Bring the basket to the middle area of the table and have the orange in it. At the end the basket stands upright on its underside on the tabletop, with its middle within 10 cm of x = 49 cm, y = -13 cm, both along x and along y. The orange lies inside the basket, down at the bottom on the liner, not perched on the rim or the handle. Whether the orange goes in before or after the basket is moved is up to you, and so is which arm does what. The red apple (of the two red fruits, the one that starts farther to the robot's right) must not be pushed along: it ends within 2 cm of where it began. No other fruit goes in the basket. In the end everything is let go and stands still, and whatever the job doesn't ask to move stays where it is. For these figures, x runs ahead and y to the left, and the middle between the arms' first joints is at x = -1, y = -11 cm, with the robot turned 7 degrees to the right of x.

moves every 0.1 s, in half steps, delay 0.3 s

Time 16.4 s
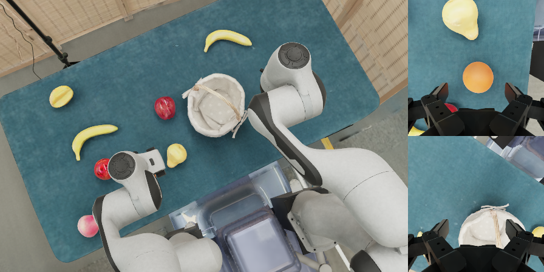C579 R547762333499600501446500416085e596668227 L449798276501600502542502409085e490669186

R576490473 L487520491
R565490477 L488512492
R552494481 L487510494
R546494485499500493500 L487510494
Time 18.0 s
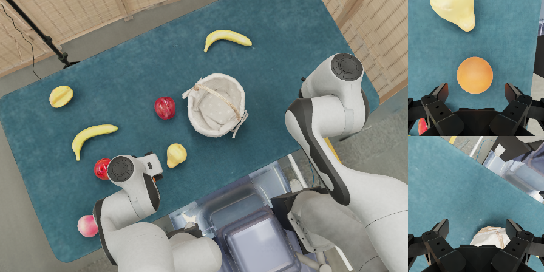C579 R572759326496600501446499416085e600675209 L446806273500600500542500409085e486667194

R510496498
R504498500
hold
hold
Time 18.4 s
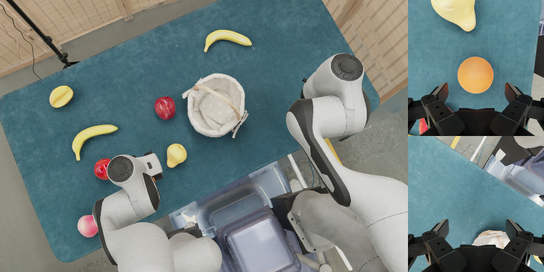C579 R575759325499600500446500416085e600675209 L446806273500600500542500409085e486667194

hold
L503518499
L502538501
L504560502
L505576498
L506570496
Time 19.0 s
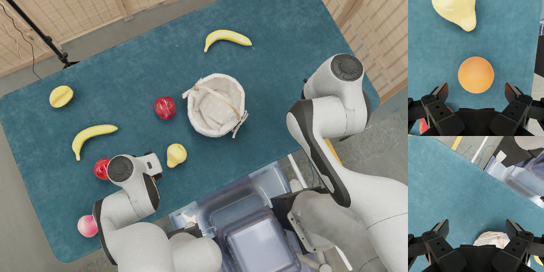C579 R575759325500600501446500416085e600675209 L446806273500600501542501409085e485667195

L506566496
L504558500
L504552502
L503544504
